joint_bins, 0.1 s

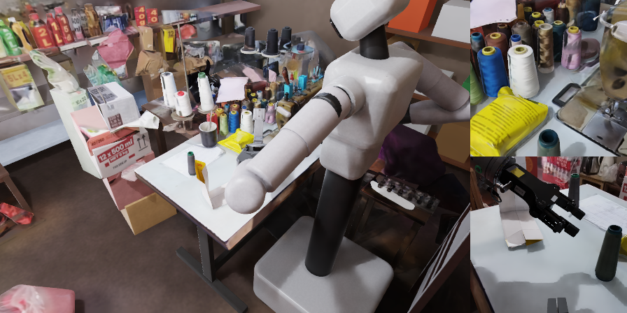R joints -58 23 3 -125 5 -15 42, 194 -61 129, 51 82 -24, 85 -53 0, 0. L joints -12 71 63 -125 -46 4 6, 325 80 113, 54 -67 -50, -78 -63 1, 56. Camera -284 864 861, 53 -57 -63, -73 -68 -1

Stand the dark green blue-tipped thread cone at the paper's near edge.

128 128 128 128 128 128 128 0 124 114 129 137 131 134 128 204
